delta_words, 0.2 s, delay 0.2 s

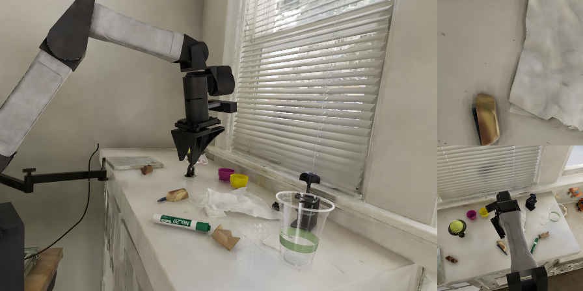R -65 132 671, 14 97 19, 73 2 -69, 42. Camera 248, 1 14 99, 99 -10 0

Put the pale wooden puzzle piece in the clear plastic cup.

R left 20 up 1 away 8 tipnear 6 ccw 5 tipleft 4 open 3
